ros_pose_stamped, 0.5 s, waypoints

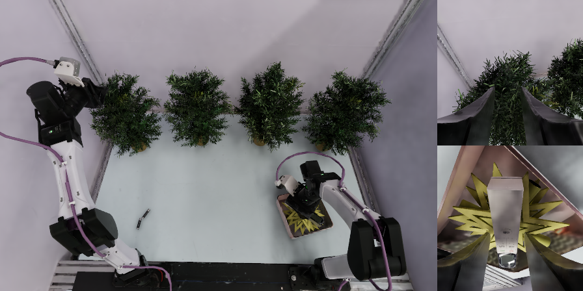R 230 -283 48, 5 13 -99, 80 -59 -4, 51. L 490 426 433, 97 -21 -7, -21 -98 1, 37. Camera -82 33 980, 55 2 -84, 2 -100 -1
right_pose: {position: {x: 0.2303, y: -0.2834, z: 0.0482}, orientation: {x: -0.891, y: -0.448, z: -0.053, w: 0.047}}
right_gripper: {position: 0.0509}
left_pose: {position: {x: 0.4897, y: 0.4257, z: 0.4328}, orientation: {x: 0.728, y: -0.075, z: 0.677, w: 0.075}}
left_gripper: {position: 0.0366}

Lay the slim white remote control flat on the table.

right_pose: {position: {x: 0.2264, y: -0.2882, z: 0.0547}, orientation: {x: -0.892, y: -0.447, z: -0.045, w: 0.038}}
right_gripper: {position: 0.0170}
left_pose: {position: {x: 0.4973, y: 0.4227, z: 0.4306}, orientation: {x: 0.728, y: -0.075, z: 0.677, w: 0.075}}
left_gripper: {position: 0.0354}
